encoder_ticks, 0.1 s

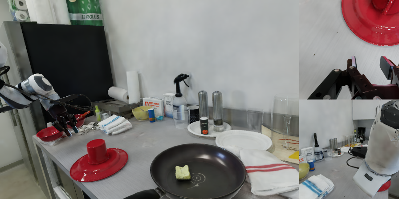R joints 44 19 -4 -114 -32 120 -59, 495 287 113, 21 -44 -87, -88 -48 3, 43. Camera 206 -624 441, 66 71 -23, 70 -70 -12
2547,2270,2004,751,1686,3416,1375,43

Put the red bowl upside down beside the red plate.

2524,2221,2037,696,1749,3499,1282,42
